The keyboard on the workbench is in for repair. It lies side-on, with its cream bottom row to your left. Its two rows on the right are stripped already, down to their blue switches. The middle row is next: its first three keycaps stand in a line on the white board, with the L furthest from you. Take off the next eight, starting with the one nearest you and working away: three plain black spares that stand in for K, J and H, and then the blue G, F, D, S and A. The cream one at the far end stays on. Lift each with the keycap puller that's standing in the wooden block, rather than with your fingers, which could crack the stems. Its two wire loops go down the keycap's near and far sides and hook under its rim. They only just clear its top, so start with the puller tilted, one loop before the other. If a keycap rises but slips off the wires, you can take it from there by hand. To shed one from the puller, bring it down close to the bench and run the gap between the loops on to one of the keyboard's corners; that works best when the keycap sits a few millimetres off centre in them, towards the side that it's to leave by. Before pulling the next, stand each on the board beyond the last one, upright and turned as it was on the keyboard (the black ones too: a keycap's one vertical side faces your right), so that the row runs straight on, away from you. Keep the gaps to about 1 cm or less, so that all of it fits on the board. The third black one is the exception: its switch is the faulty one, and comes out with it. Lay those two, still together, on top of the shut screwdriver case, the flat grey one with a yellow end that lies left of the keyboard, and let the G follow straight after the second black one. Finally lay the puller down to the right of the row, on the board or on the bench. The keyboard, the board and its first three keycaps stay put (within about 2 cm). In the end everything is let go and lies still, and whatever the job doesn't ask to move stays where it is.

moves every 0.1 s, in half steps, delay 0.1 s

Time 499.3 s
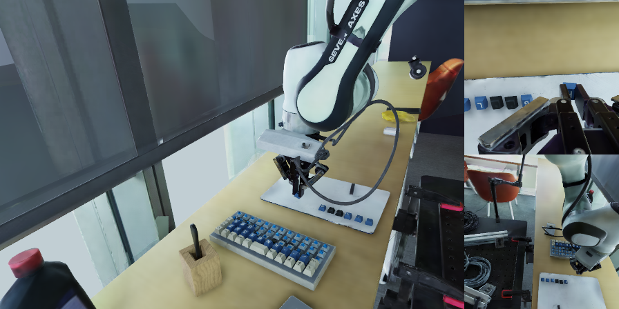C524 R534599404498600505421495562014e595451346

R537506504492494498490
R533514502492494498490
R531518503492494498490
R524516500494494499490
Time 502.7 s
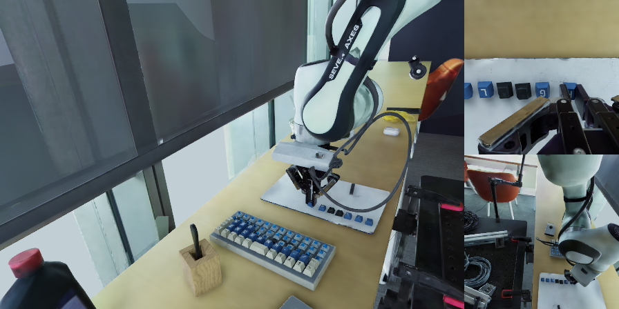C524 R542609406500600500420500560014e595457353

R495500503
R497500502
R497502502
hold
hold
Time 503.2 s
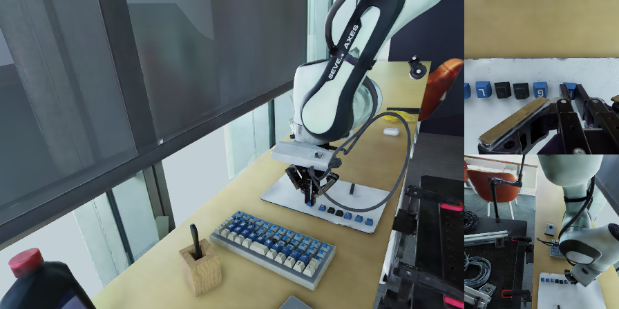C524 R541609407500600500420500560014e595457353

R499500498500500500514
R499500498500500500508
R502498499500500500508
R502498499
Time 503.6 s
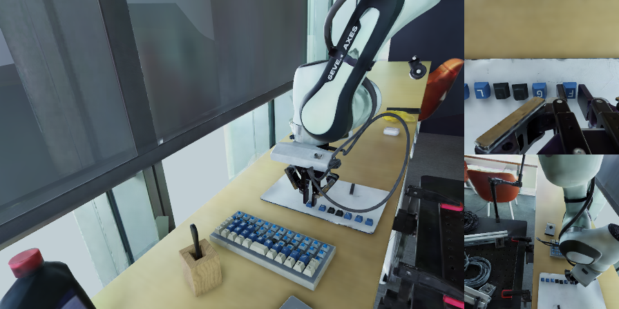C524 R541609407500600500420500560021e595457353

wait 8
R503496498
R503488498
R505480497
R503476498
R503472498
R498474501
